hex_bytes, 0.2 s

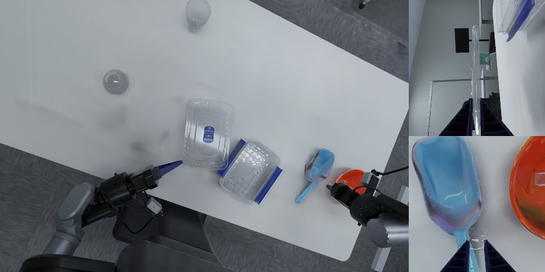R 586 754 -209, 12 97 19, 81 1 -58, 18. L 43 716 -102, 94 0 34, 0 100 0, 10. Camera 852, 16 99 -3, 99 -16 0

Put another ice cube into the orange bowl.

93BA968727F58387FEFFF800800800800800800FFF
